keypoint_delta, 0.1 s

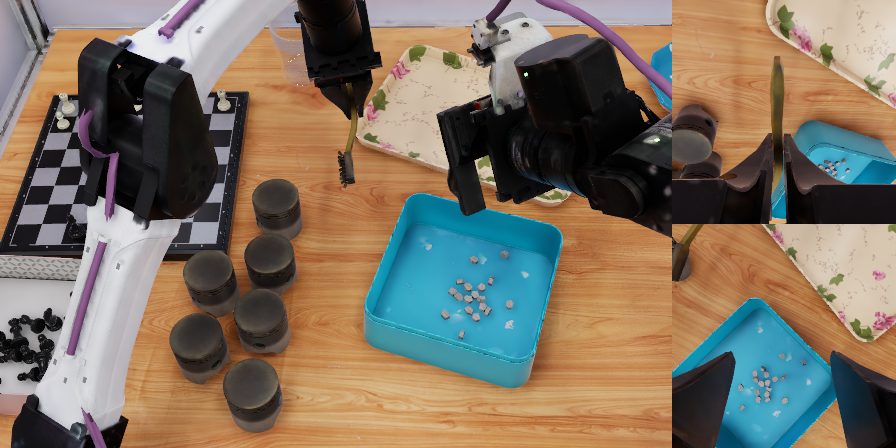R 125 589 540, -34 56 76, 91 -2 42, 78. L -13 629 682, 12 95 30, 99 -15 7, 7. Camera 765, -4 78 62, 100 5 0

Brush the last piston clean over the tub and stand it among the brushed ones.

R554497535507503509522504497 L501543475461513465474505471
